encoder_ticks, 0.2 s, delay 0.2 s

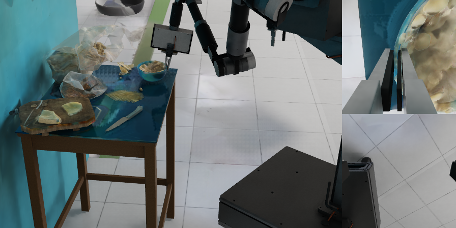R joints 114 -75 -85 -102 14 127 -1, 455 -413 35, -1 0 -100, -2 -100 0, 82. L joints -111 -113 118 -89 19 113 -154, 602 183 55, 14 9 -99, 78 61 17, 3. Torso joints 524. Base. Head 32 43. Camera -722 1648 895, 59 -66 -47, -75 -66 0
3344,1196,1080,891,2212,3497,2035,82,787,759,3393,1041,2269,3333,295,3,524,0,0,2048,2407,2537

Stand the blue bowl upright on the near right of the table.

3344,1196,1080,891,2212,3497,2035,82,778,765,3403,1054,2258,3337,277,22,524,0,0,2048,2406,2537
